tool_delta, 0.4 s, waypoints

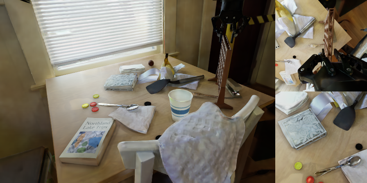R 355 188 747, -2 100 1, 94 2 -35, 40. Camera 439, -4 48 88, 100 8 0

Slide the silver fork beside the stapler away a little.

R498503468498499500501
